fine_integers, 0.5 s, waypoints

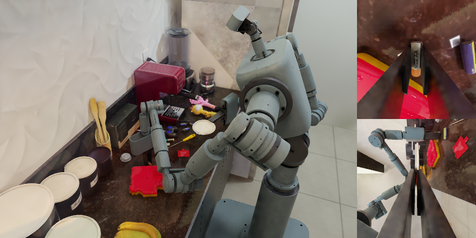R 241 -123 160, 42 90 -8, -3 -7 -100, 2. L 481 125 15, 0 1 -100, -47 -88 0, 13. Camera -27 995 948, 31 -77 -56, -93 -37 0
24076,-12316,15982,-16212,3548,-3382,167,48144,12549,1526,-30442,7539,59,1284

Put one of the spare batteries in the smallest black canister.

24076,-12317,15969,-16201,3553,-3388,0,48223,12818,6773,-30470,7547,1,0
